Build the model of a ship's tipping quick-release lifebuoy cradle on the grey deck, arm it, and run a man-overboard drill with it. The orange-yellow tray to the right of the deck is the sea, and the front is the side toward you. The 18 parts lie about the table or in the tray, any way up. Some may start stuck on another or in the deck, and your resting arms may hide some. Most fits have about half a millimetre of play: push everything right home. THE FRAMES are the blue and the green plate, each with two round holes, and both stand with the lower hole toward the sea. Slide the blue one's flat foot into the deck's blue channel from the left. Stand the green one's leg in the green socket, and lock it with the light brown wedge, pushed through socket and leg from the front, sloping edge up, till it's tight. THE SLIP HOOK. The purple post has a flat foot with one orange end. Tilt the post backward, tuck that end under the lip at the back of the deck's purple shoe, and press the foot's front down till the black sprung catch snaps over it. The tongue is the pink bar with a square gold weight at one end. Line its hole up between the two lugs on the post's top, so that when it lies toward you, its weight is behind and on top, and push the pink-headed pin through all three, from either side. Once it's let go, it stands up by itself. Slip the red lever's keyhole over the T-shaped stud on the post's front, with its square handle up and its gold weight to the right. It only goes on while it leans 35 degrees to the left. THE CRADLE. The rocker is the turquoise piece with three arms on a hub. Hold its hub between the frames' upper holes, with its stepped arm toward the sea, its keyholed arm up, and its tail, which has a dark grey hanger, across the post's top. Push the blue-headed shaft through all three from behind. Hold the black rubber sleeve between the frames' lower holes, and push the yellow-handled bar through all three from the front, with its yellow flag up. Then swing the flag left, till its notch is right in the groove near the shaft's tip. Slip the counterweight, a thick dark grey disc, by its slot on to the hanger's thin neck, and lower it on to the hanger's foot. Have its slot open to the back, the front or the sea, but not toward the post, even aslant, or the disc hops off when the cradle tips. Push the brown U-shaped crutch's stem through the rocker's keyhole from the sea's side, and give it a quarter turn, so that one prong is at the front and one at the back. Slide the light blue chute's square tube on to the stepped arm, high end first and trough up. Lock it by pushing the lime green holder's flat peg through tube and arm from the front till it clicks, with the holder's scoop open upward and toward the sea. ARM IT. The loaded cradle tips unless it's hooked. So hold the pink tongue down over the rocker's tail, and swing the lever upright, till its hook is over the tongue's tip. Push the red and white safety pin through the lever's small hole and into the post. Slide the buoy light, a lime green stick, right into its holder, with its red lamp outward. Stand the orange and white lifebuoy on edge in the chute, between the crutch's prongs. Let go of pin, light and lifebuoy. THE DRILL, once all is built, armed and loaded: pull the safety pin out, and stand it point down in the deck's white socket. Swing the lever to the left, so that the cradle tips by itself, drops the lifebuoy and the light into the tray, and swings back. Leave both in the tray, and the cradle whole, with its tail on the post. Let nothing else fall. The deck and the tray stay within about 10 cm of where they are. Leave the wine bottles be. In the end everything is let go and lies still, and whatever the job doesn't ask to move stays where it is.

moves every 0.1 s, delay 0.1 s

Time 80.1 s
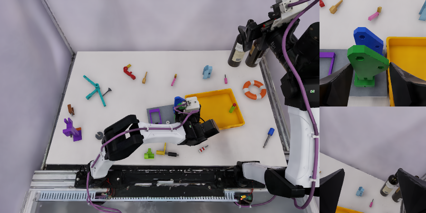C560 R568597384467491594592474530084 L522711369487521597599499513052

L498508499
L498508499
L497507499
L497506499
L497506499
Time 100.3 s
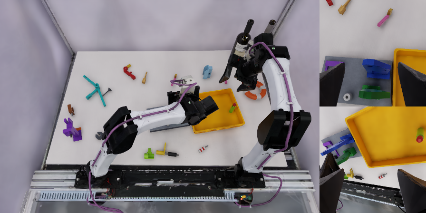C560 R575689387470589534589539476084 L512700386477544587597505523079

R503499500 L453504551465517499500
L459517550469522496500
L466538548476525493500
L474550549482527490500
L477560545489528489500
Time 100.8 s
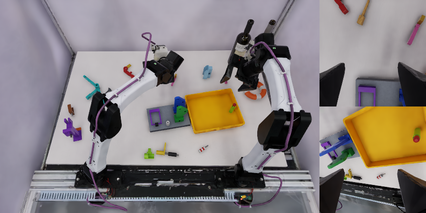C560 R576689387471589535589538476084 L487704408485571569599510511079

L480559545495528487500
L478554544501528487500
L477547544506527487500
L487538539508524488500
L496533534509521490500
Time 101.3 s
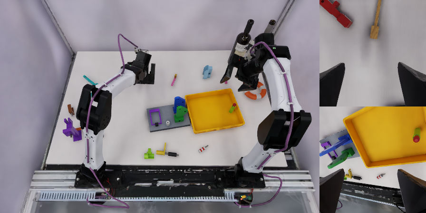C560 R576689387471589535589538476084 L468725421504576565599503490079

L513524524507516492500
L522521513504512493500
L523517505501509494500
L520514502500507495500
L518513500500506495500
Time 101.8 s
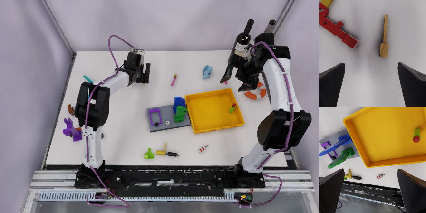C560 R576689387471589535589538476084 L466728427511572569599501483079

L518513500500506495500
L517513500499506495500
L516514499499506495500
L514514498499505496500
L511510498499504497500
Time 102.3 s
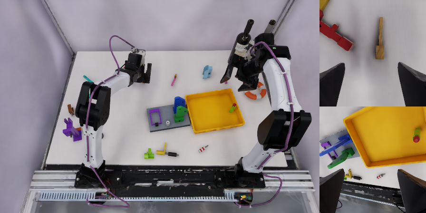C560 R576689387471589535589538476084 L469731428515571569598499480079

L506505498499502498500
L502501500
L499499500
L498499500
L497499500
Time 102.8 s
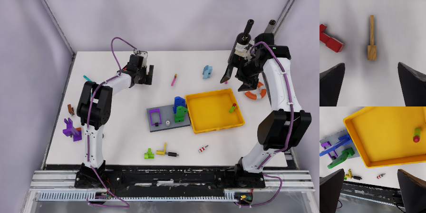C560 R576689387471589535589539476084 L471732427519571568597496477079

L497499500
L498499500
L498499500
L498500500
L498499500
L498500500
L500503501500500500460
L502506503500501500460
L503511505500501500462
L503516508500500501489
L504518511501500501493
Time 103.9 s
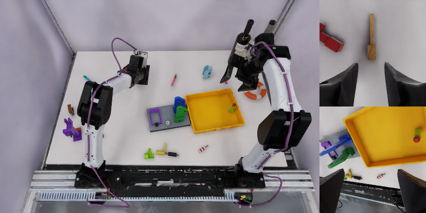C560 R576689387471589535589539476084 L471735427518573566597497477031

L504516515
L505508518504500499500
L505500520505500499500
L503500515504500499500
L502500510
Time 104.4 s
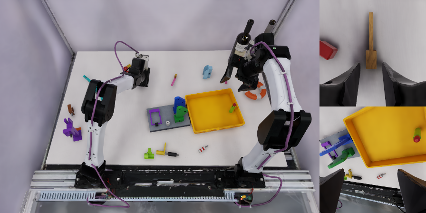C560 R576689387471589535589539476084 L472741430518572567597497477030

L501500507
L501500506
L501500506
L501500506
L501500505
L501500503
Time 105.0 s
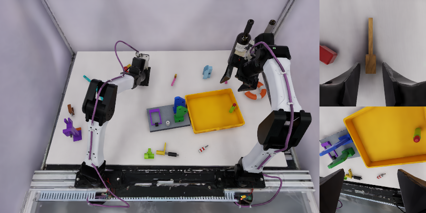C560 R576689387471589535589539476084 L472741431518571568597497477030

hold
hold
hold
L500500500500500500470
L500500500500500500470
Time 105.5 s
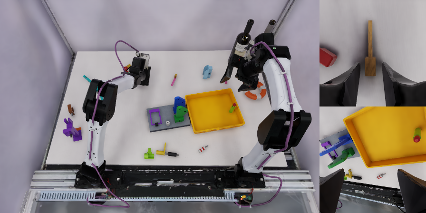C560 R576689387471589535589539476084 L473741432518571568597497477020

L500500499499500500481
L499504497498501500486
L499503497498501500486
L500503497498501500486
L500502497
L500503497
L500502497
L500502497
L500502497
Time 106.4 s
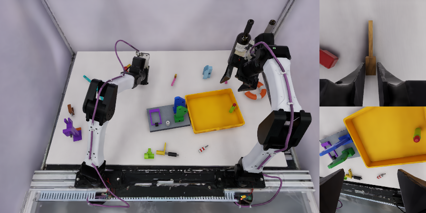C560 R576689387471589535589539476084 L473740432518571568597497477015

L500503497
L500502498
L500502498
L499502498
L499502498
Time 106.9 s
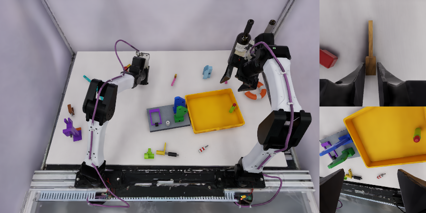C560 R576689387471589535589539476084 L473740432519571568597497476015

L499502498
L499502498
L499502498
L499502498
L499502498
L503490498
L507477498500500498490
L525462490500500496490
L541448484502500494490
L563436474504499491490
L581424470508499488490
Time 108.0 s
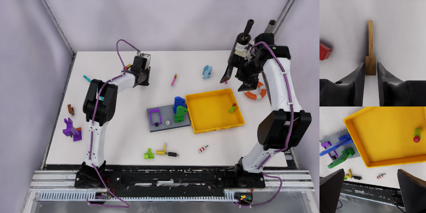C560 R576689387471589535589539476084 L476740427519576562597495476015

L585414471511496485490
L579411472513494483490
L568413470512491482490
L562417467511490482490
L559422461510490482490
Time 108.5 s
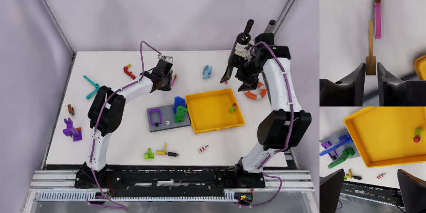C560 R576689387471589535589539476084 L509724406531574559595482473015

L559423456509490482490
L555430448507490482490
L551435443506489483490
L542449436504487486490
L543464419499490488490
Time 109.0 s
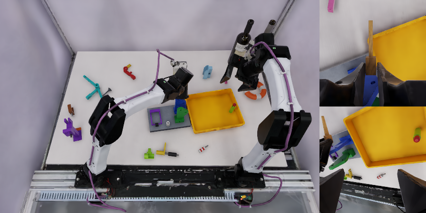C560 R576689387471589535589539476084 L527710388533568565594472481015

L530495407495490497490
L510513417496486504490
L486524437500480509490
L472532449504477513490
L465535468508475513490
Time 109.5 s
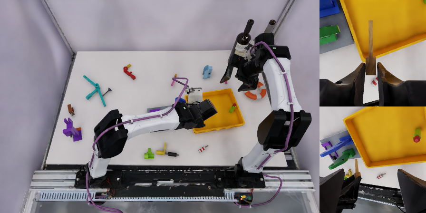C560 R576689387471589535589539476084 L536716353527578557596476486015

L463537482511475513490
L468530498512478510490
L473520510513482507490
L482510513513487505490
L488505513513491504490
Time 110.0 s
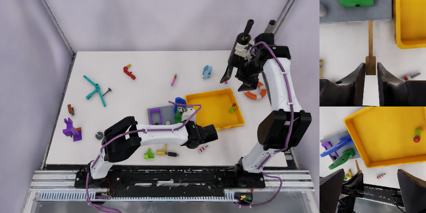C560 R576689387471589535589539476084 L524732343499579561600495508015

L492501512512494503490
L495498510511496502490
L498495509510498500490
L498494508509498500490
L499494507508499500490
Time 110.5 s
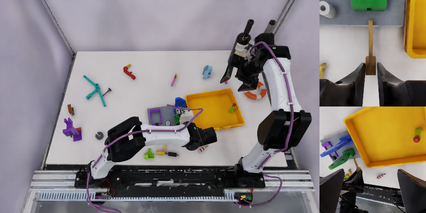C560 R576689387471589535589539476084 L522734344494577564599497512015

L499494507508499500490
L499494507508499501490
L499494507508499501490
L499494507508499500490
L500494506507500500490
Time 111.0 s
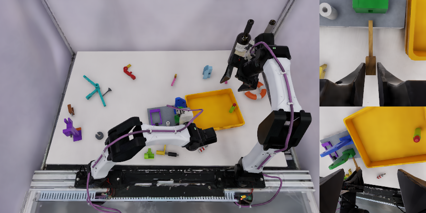C560 R576689387471589535589539476084 L522734345493575566599498513015

L501494504505500500490
L503494504503500499490
L504495503
L504496501
L504497501
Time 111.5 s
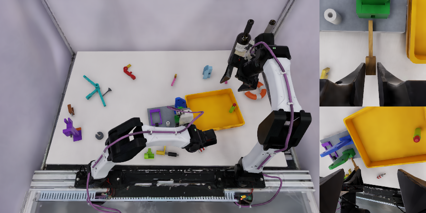C560 R576689387471589535589539476084 L521733346492572569599499513015

L504497500
L504497500
L504497500
L504497500
L503497500
L503497500
L503498500
L502498500
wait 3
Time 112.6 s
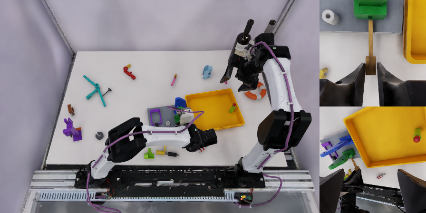C560 R576689387471589535589539476084 L522733346493572569599497513015

hold
L499500501
L499500503
L498500503499501500490
L498500503
L498500502
L496500502
L496500501
L495500501
L495500501
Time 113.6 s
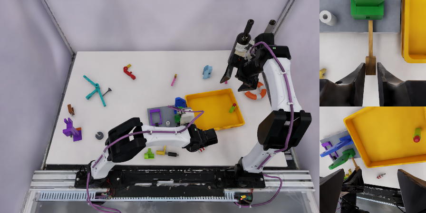C560 R576689387471589535589539476084 L522733346494572569599497512015

L495500501
L495501500
L496503499
L497504499
L498503499
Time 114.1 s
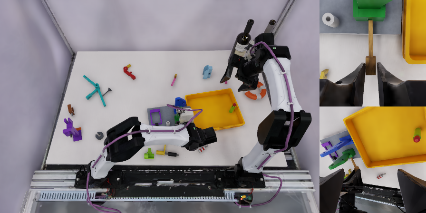C560 R576689387471589535589539476084 L522732346494572569599497512015

L499502500
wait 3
L500501502
L500500503
L500500506
L499500508
L500500509501501500490
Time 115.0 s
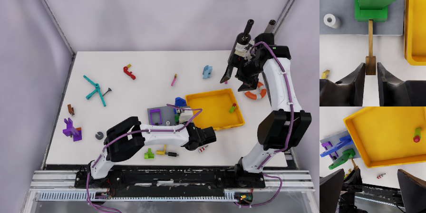C560 R576689387471589535589539476084 L521732347494573568599498512015

L500500511
L499500513
L499499511
L500499507
L500499504
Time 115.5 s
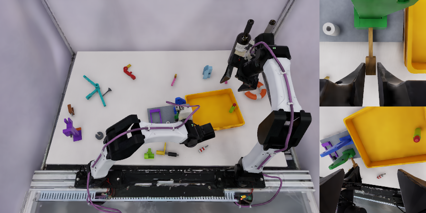C560 R576689387471589535589539476084 L521733350494573568599498511015

L500499503
L500498503
L500499503
L501498503
L501498503
L501499503
L501499503
L501499503
L500499503
L500499502
L500499502
L500499502
L500499502
